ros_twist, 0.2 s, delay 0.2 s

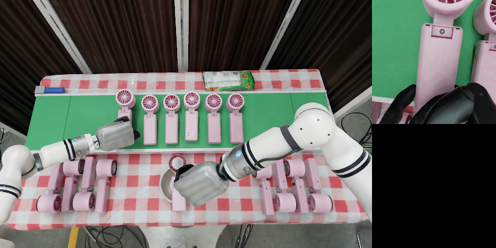R 312 -34 268, 20 -20 -96, -66 69 -28, 44, tips -30 95 116, -47 129 134, -42 84 79, -49 82 58, -69 84 49. L 484 214 106, 28 8 -96, 16 -99 -3, 45, tips 17 94 119, 37 130 140, 40 86 94, 46 86 65, 62 90 52. Camera 209 -6 889, 37 1 -93, 3 -100 0

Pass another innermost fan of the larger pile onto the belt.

right_twist: {linear: {x: 0.000, y: 0.000, z: 0.000}, angular: {x: 0.00, y: 0.00, z: 0.00}}
right_gripper: {position: 0.050}
right_thumb: {thumb_x: 0.000, thumb_y: 0.000, thumb_z: 0.000}
right_index: {index_x: 0.000, index_y: 0.000, index_z: 0.000}
right_middle: {middle_x: 0.000, middle_y: 0.000, middle_z: 0.000}
right_ring: {ring_x: 0.000, ring_y: 0.000, ring_z: 0.000}
right_little: {little_x: 0.000, little_y: 0.000, little_z: 0.000}
left_twist: {linear: {x: 0.000, y: 0.002, z: -0.061}, angular: {x: 0.00, y: 0.00, z: 0.00}}
left_gripper: {position: 0.026}
left_thumb: {thumb_x: 0.000, thumb_y: 0.000, thumb_z: 0.000}
left_index: {index_x: 0.000, index_y: 0.000, index_z: 0.000}
left_middle: {middle_x: 0.000, middle_y: 0.000, middle_z: 0.000}
left_ring: {ring_x: 0.000, ring_y: 0.000, ring_z: 0.000}
left_little: {little_x: 0.000, little_y: 0.000, little_z: 0.000}
